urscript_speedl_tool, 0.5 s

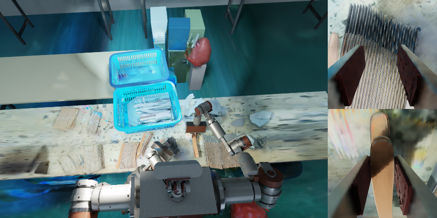R 215 1358 546, 1 98 -21, 100 0 1, 21. L 10 1306 427, 35 85 39, 75 0 -67, 31. Camera 1402, -1 86 51, 100 2 0

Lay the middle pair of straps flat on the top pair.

speedl(in_tool([0.037, -0.003, 0.024, 0.00, 0.00, 0.00]), a=5) # right
rq_move(255) # right
speedl(in_tool([0.000, 0.000, 0.000, 0.00, 0.00, 0.00]), a=5) # left
rq_move(164) # left
